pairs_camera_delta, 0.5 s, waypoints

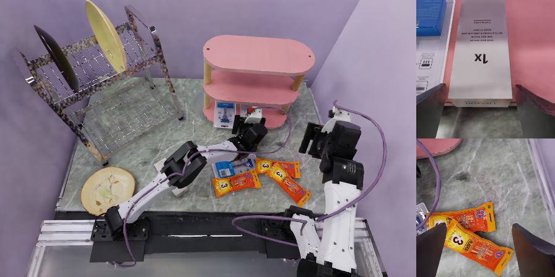R 360 19 812, 18 -37 91, 97 22 -10, 74. L 173 -72 1098, 7 -71 70, 100 10 0, 77. Camera 941, 2 -52 -85

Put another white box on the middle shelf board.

R: position x=+0 y=+0 z=+0 rotation rx=-0.1 ry=+0.0 rz=+0.0 grip=+1 | L: position x=-12 y=+19 z=-65 rotation rx=-0.4 ry=-0.2 rz=-0.5 grip=+1
